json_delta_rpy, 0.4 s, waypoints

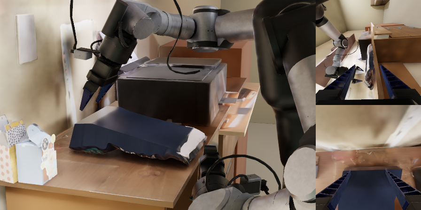R 564 -123 114, 54 -2 -84, -3 -100 0, 103. L 193 33 24, 21 -98 4, 5 -3 -100, 78. Camera 26 1054 424, 26 -93 -24, -96 -27 0

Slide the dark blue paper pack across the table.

{"right": {"position": {"x": 1.8, "y": 0.9, "z": -0.8}, "rotation": {"roll": 0.0, "pitch": 0.0, "yaw": -0.1}}, "left": {"position": {"x": 2.1, "y": -1.6, "z": -7.5}, "rotation": {"roll": 0.5, "pitch": -1.6, "yaw": 0.1}}}
